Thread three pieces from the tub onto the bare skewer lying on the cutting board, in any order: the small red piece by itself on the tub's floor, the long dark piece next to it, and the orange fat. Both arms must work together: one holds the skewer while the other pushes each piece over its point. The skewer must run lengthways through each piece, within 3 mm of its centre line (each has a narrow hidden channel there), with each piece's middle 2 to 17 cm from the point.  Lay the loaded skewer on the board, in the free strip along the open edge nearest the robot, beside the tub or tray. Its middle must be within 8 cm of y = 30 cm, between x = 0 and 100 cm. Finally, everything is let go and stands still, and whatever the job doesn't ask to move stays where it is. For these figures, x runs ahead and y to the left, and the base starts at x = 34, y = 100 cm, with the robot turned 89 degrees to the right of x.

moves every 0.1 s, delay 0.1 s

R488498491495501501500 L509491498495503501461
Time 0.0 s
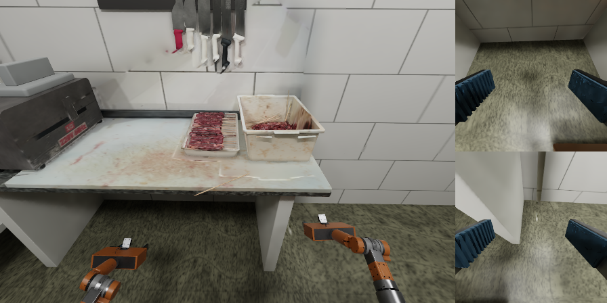C534 R601695390502568573600496501088e605657258 L404708372499568574600503499089e400659240 E500534

R481492482491502501500 L520480496491507503461
R467489473487504501500 L530467497488510504470
R457486467483505502500 L537460497484513505482
R453484465482504503500 L539456497483514506493
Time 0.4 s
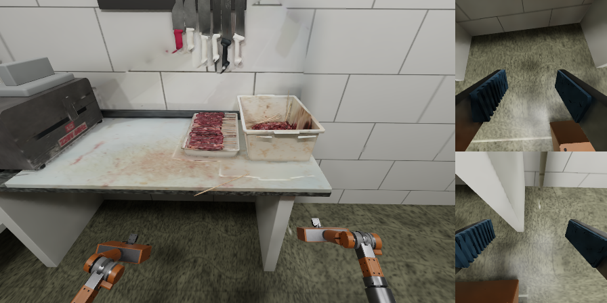C534 R589694379503581559600498497088e596657260 L414700369503580559599506487055e398658250 E500534

R453485465483504503500 L539455498483513505500
R453486464482505502500 L539456497483513505500
R453485464482505503500 L540456497483514505500
R453485465483504503500 L539455498483514505500
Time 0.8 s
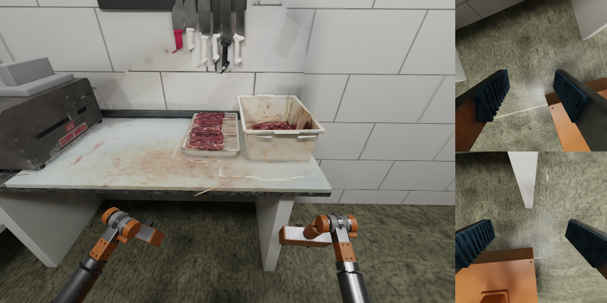C534 R568689361503594533600500490088e579654268 L430682366505594533594507465052e403651278 E500534

R453486465482504503500 L538456497483513505500
R458487471484504503500 L534461498486511505500
R465489475487503502500 L529467499488510504500
R476492482491502501500 L521477500492507502500
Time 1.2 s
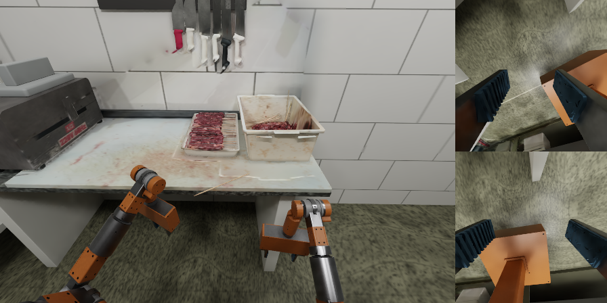C534 R549684346501600507599501484088e565649275 L446665364502600507585502448052e415637301 E500534

R485494489494502501500 L514486499494505502500
R494497496 L507493500497503501500
hold
R503499502
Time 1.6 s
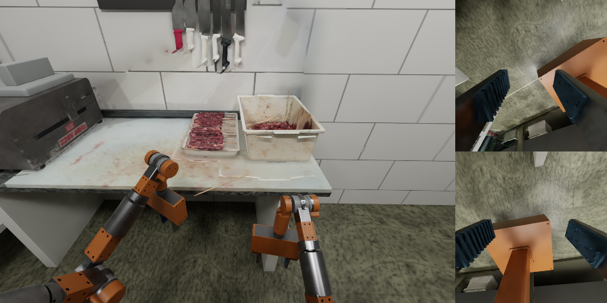C534 R542682341500600499598500482088e560646276 L451659364500600499582499442052e422630308 E500534

R503499502
R503499501
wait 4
R497499500e499500500
R487496499501500501500e498499500
R475493496e496499500
R465490492501501502500e494497501
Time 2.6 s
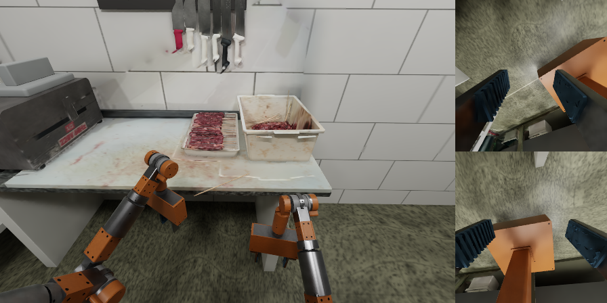C534 R539681341499600500598501481088e559646277 L451659363500600499582500442052e421630308 E500534

R456487488502501503500e492497501
R450486483502500503500e491496501
R448485477501500502500e490495502
R448485471500500502500e489494503
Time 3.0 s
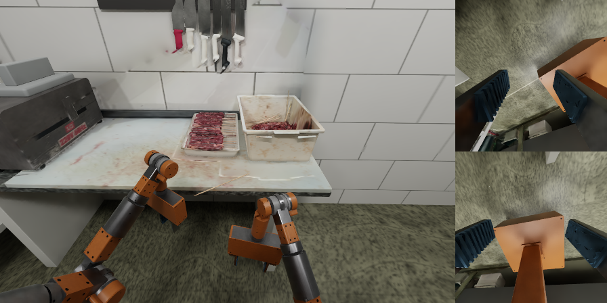C534 R519675335495600502598506480088e556644277 L451659363500600499582500442052e421630308 E500534

R449487467500500501500e489494502
R453489463499501500500e489494502
R459491460e490494502
R466493459500500498500e491495502
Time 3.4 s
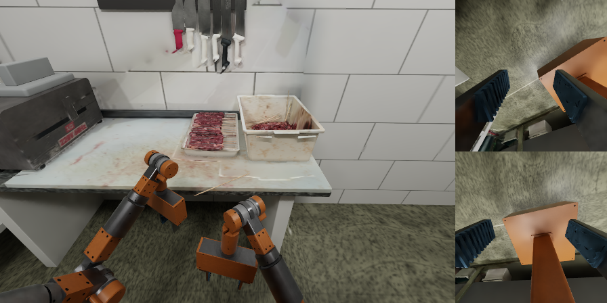C534 R498670319493600501597507478088e551642278 L451659363500600499582500442052e421630308 E500534

R472495460499501497500e491494502
R478497464499501497500e492495502
R485499469500501497500e494496501
R490500474500500497500e495497501
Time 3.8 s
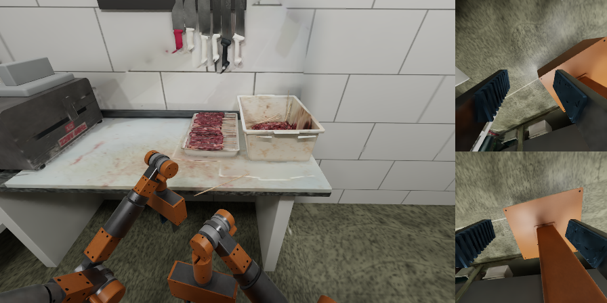C534 R487668302497600500597503476088e547640279 L451659363500600499582500442052e421630308 E500534

R493500481e496498501
R496500489500501499500e498499501
R499500496e499500500
hold
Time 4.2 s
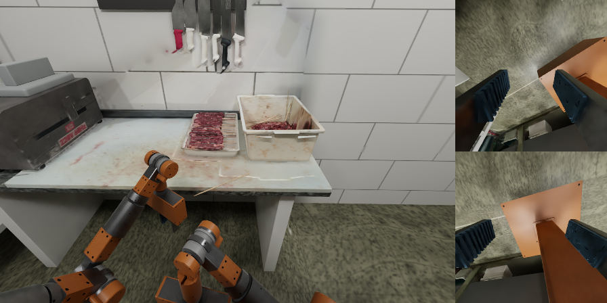C534 R484668295500600499597500475088e546639280 L451659363500600499582500442052e421630308 E500534

hold
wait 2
R500493500e501493500 L500493500e500494499
R500486500e501486500 L500486500e500487499
R501482500e500483501 L500481500e500484500
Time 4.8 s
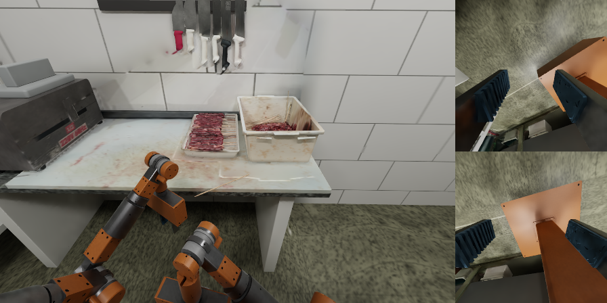C534 R485667295500600499597500475088e546638280 L451659363500600499581499442052e421630307 E500534

R500484501e501483499 L500483501e500483499
R500482500e501481499 L500482500e499482499
R500482500e501482500 L500482499e499482499
R500482500e500482500 L500482500e500483499
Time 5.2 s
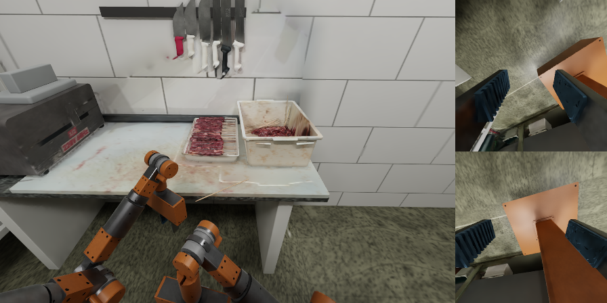C534 R485661296500600500597500476088e546632281 L451653363500600499582499443052e421624307 E500534

R500482500e500483500 L500482500e500483499
R500484501e502481498 L500483501e499481498
R500482500e502479498 L500482500e499480498
R500482499e501481500 L500482500e500482499
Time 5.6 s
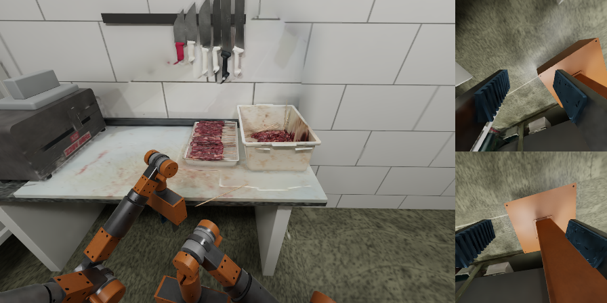C534 R475663295500600500597500475088e536634280 L442654363500600499581499442052e412626308 E500534

R500482500e500482500 L500483500e500483499
R500483501e502481498 L500483501e500481497
R500482500e502479498 L500481499e500480497
R501482500e501481499 L500482499e499482499
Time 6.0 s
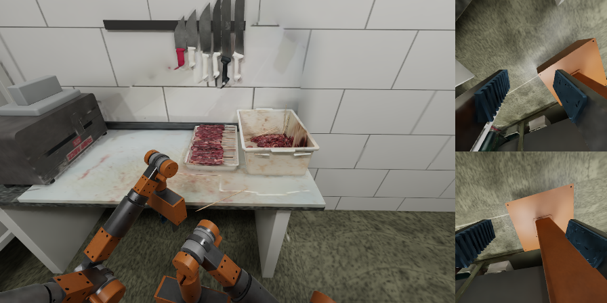C534 R481663293500600500597500475088e542635277 L448655361500600499581499442052e418626306 E500534

R501482500e501482500 L500483500e499483500
R500483500e500482500 L500482500e500483500
R500483500e500482500 L500482500e500482500
R500482500e500482500 L500483500e500483499
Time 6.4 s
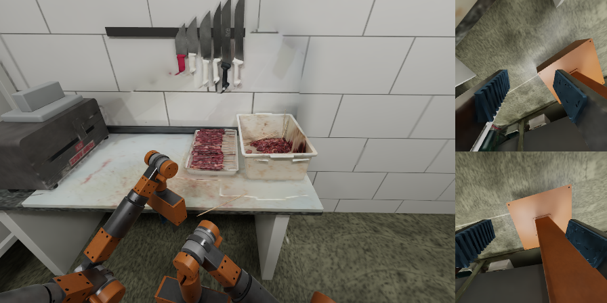C533 R483661295500600500597500474088e544633279 L450653363500600499581499442052e420624307 E500534

R500482500e500482500 L500482500e500483500
R500482500e500482500 L500482500e500482500
R500482500e500482500 L500482501e500482500
R500482500e500482500 L500482500e500483500
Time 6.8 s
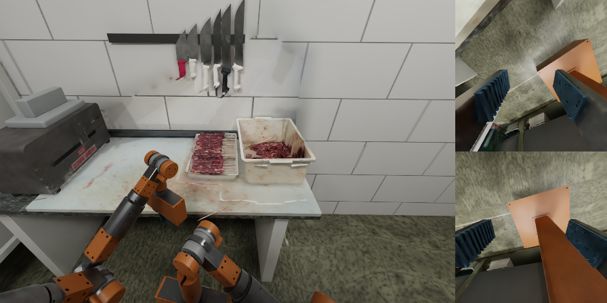C533 R482662294500600500597500475088e543633278 L449654362500600499581499442052e419625306 E500534

R500483500e500482500 L500482500e500483500
R500483500e500482500 L500483500e500483500
R500482500e500482500 L500482500e500483499
R500482500e500482500 L500482500e500483500
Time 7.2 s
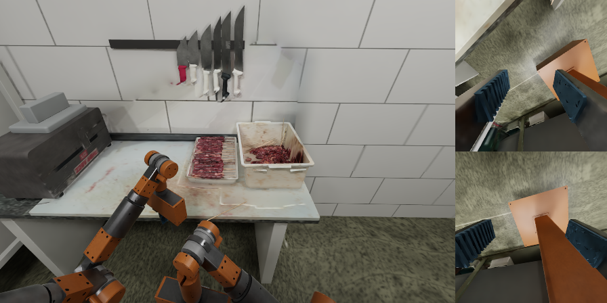C534 R483664293500600500597500477088e544635278 L448656359500600499582499443052e419627304 E500534

R500482500e500482500 L500482500e499483500
R500482500e500482500 L500483500e499483500
R500482500e500482500 L500483500e500483499
R500483500e500482500 L500482500e500483499
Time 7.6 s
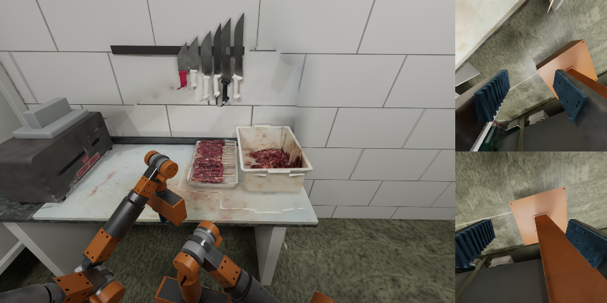C534 R484665293500600500597500475088e545636278 L450657361500600499581499442052e421628305 E500534

R500483500e500482500 L500482500e500482500
R500482500e500482500 L500482500e500483500
R500482500e499482500 L500482500e500483500
R500482500e500482500 L500482500e500483500
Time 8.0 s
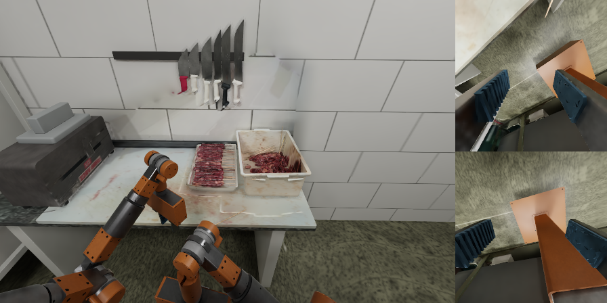C534 R484664293500600500597500475088e545635278 L450656361500600499582499442052e420627305 E500534

R500482500e500482500 L500483500e500482499
R500482500e500482500 L500483500e500482500
R500482500e500482500 L500482500e500482500
R500483500e500482500 L500482500e500482500
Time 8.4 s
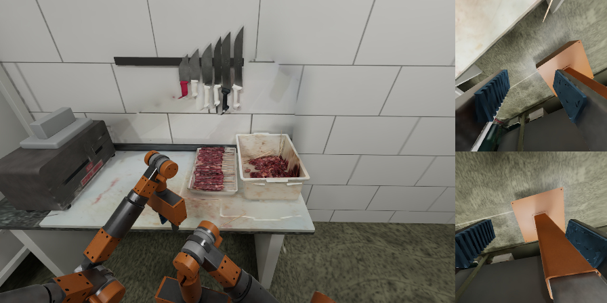C534 R483664293500600500597500475088e544635277 L450656360500600499581499442052e420627305 E500534

R500483500e500482500 L500482500e500483500
R500482500e499482500 L500482500e500483500
R500482500e499482500 L500483500e500483500
R500482500e500482500 L500483500e500483500
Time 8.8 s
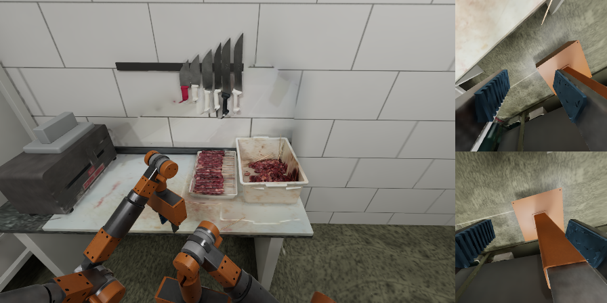C534 R486665294500600500597500475088e547636278 L453657362500600499581499442052e423628307 E500534

R500482500e500482500 L500482500e500482500
R500483500e500482500 L500482500e500482500
R500485500e500484500 L500484500e500485500
R500491500e500491500 L500491500e499492500
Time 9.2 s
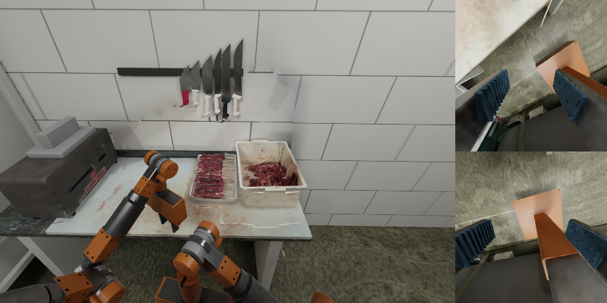C535 R482666294500600499597500476088e543637279 L448658362500600499582499442052e419629306 E500534

R500498500e501496499 L500498501e499496498
Re501496498 Le500497497
Re501496498 Le500497497
Re501496498 Le500497498
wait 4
E560601
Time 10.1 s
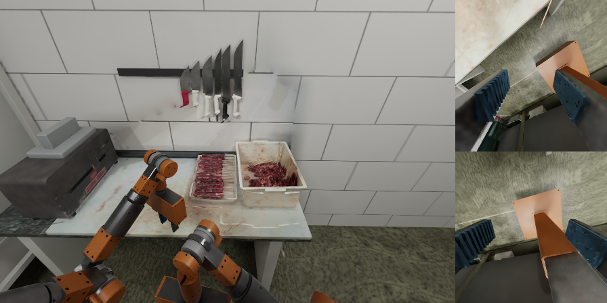C535 R482666294500600500597500476088e543637279 L448657362500600499582499443052e419629306 E501536

E560601
E522556
E502513
hold
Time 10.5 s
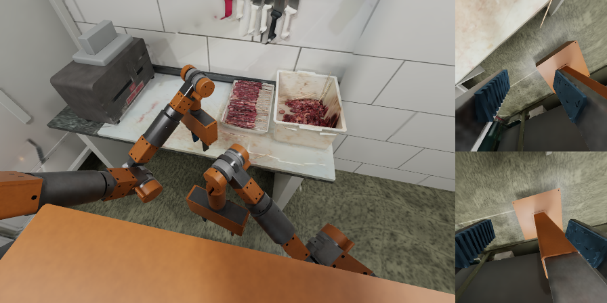C554 R496661296500600500590500456088e553632269 L477652369500600499568499426052e437624322 E512554

hold
B504503496
B509506491
B513508487
B516510485
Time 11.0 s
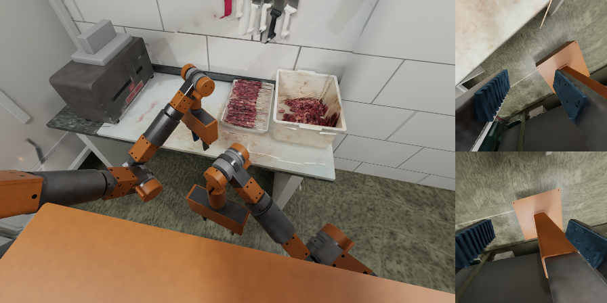C555 R496661297500600500589500455088e553632269 L478652370500600499567499426052e437624322 E512554

B516511484
B516511483
B516511483
B516511483
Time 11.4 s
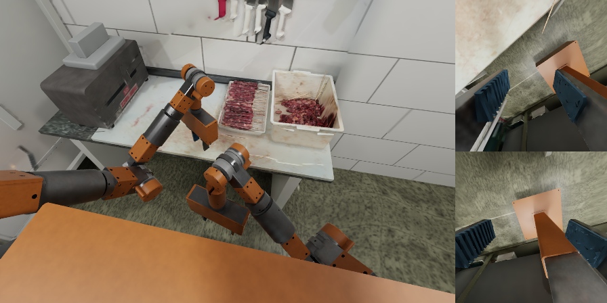C555 R494660295500600500589500455088e550631267 L476651368500600499567499426052e435623321 E512554

B516511483
B516511483
B516511483
B517511483
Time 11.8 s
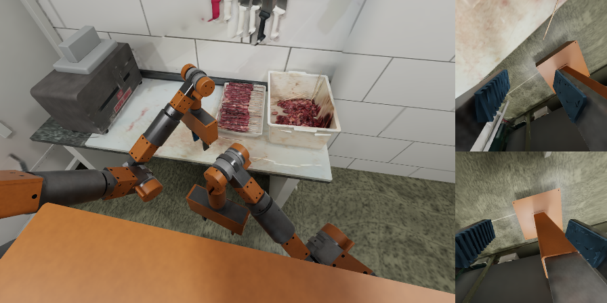C554 R495658294500600500590500455088e551630267 L476650367500600499568499426052e435622320 E512554

B517511483
B517511482
B516511482
B516511482
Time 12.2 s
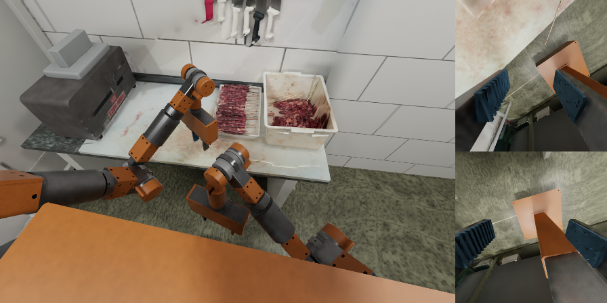C554 R495659294500600500589500455088e551630267 L476651368500600499567499426052e436622320 E512554

B516511483
B516511483
B516511483
B516511483
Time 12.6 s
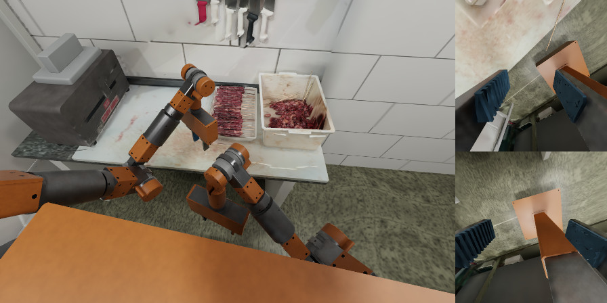C555 R494659293500600500589500454088e550631265 L477651367500600499566499425052e435622320 E512554

B516511483
B516512483
B516512483
B516512483
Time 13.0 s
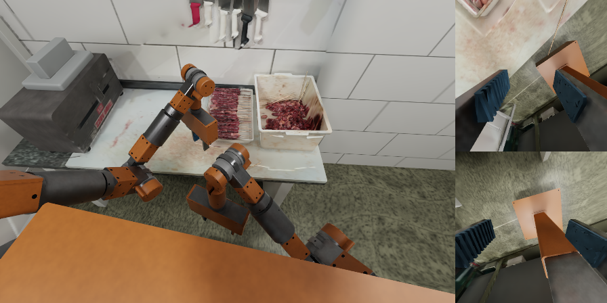C554 R495658296500600500590500455088e551629268 L476649369500600499567499426052e435621321 E512554

B516511483
B517511483
B517511482
B516511482
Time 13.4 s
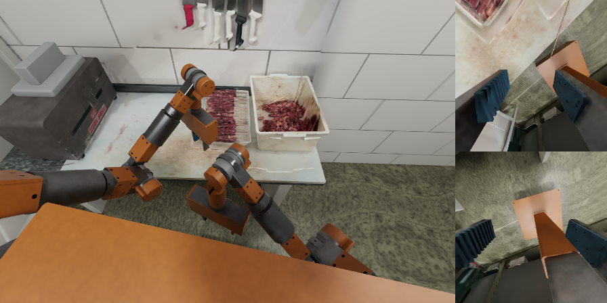C555 R499658290500600500590500456088e555630262 L480650363500600499568499427052e439622315 E512554

B516511482
B516511483
B516511483
B516511483
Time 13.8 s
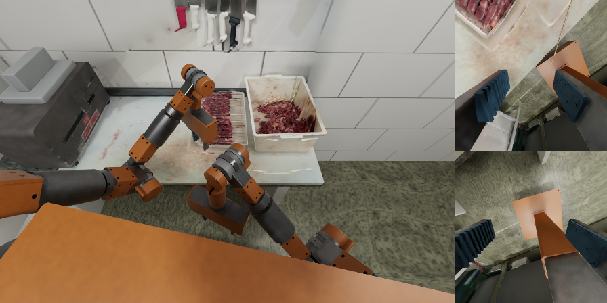C555 R493663291500600500589500455088e549634264 L474655365500600499567499426052e434626317 E512554

B516512483
B516512483
B516512483
B516511483
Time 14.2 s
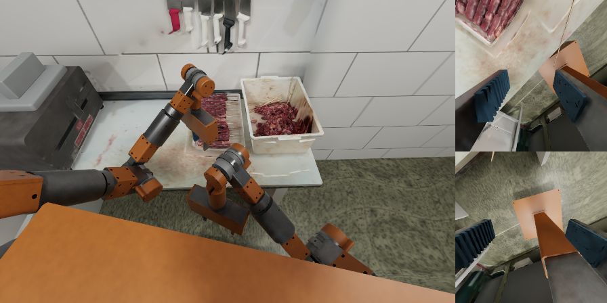C554 R493657295500600500589500455088e549629268 L474649368500600499567499426052e434621321 E512554

B516511483
B516511482
B516511482
B516511482
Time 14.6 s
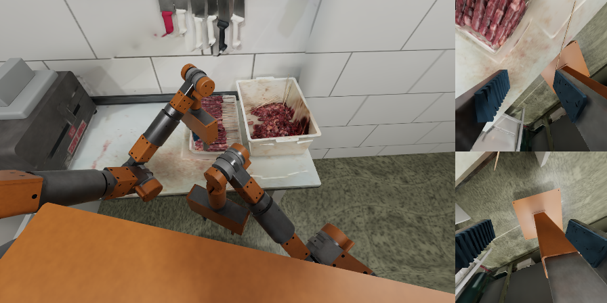C554 R492657293500600500590500455088e549629266 L473649366500600499568499426052e433620319 E512554

B516511483
B516512483
B516512483
B516512483
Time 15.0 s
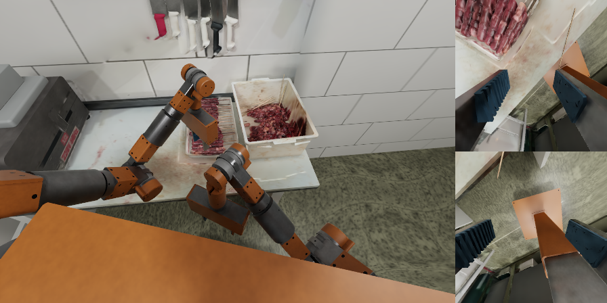C554 R497656294500600500589500454088e553628266 L479648368500600499567499426052e438620320 E512554

B516511483
B516511483
B516511483
B516511483
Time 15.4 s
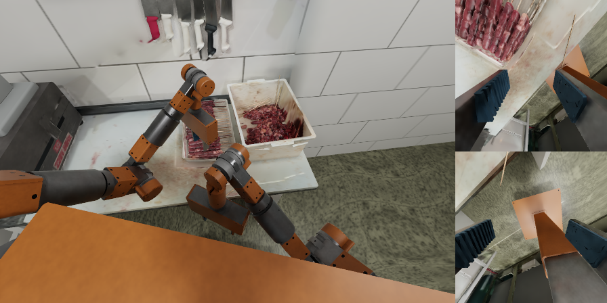C555 R497657295500600500590500455088e553629267 L478649368500600499568499426052e437621320 E512554

B516512483
B516512483
B516512482
B516512482
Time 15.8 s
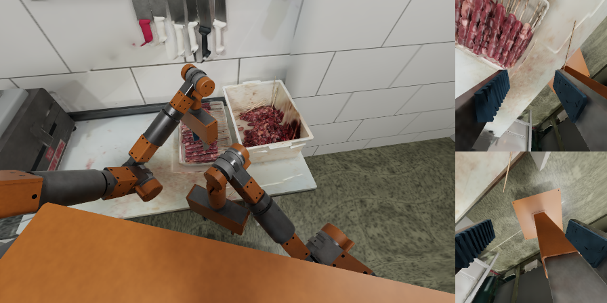C554 R496659294500600500590500456088e552630267 L476651367500600499568499427052e436622319 E512554

B516511483
B516511483
B516511483
B515511483
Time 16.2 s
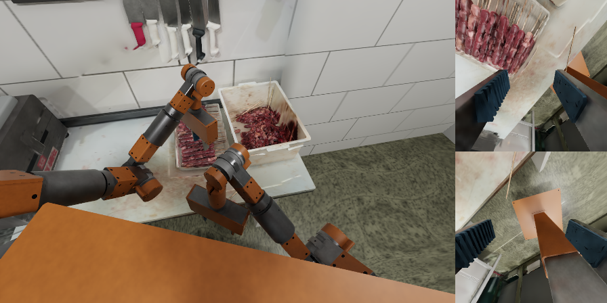C555 R495660290500600500589500455088e552632262 L477652363500600499567499426052e436624316 E512554

B515512482
B515512482
B516512482
B516512483
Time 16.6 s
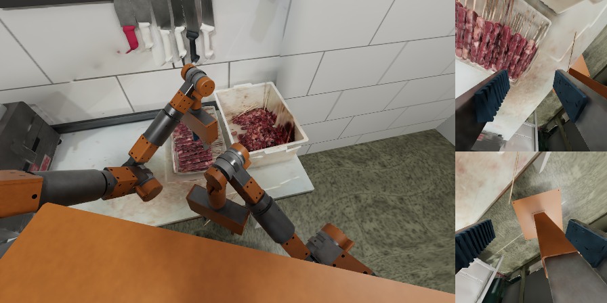C554 R492655299500600500590500456088e549627272 L473647372500600499568499427052e433618324 E512554

B516511483
B516511483
B516511483
B516511483
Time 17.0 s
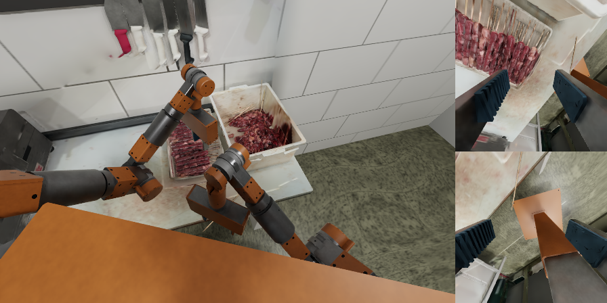C555 R495659294500600500590500456088e551630267 L475651367500600499568499427052e435622319 E512554

B516512483
B515512483
B515512483
B515512482
